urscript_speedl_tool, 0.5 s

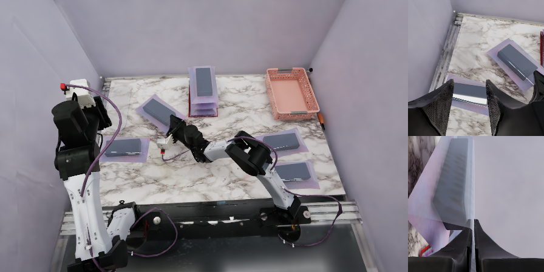R -139 853 568, -76 8 64, -7 -100 4, 2. L -337 590 419, -22 30 93, 97 0 23, 41. Camera 959, 1 87 49, 100 -1 0

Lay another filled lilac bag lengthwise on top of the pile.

speedl(in_tool([-0.001, 0.009, 0.000, 0.05, 0.00, -0.01]), a=5) # right
rq_move(255) # right
speedl(in_tool([0.000, 0.000, 0.000, 0.00, 0.00, 0.00]), a=5) # left
rq_move(129) # left
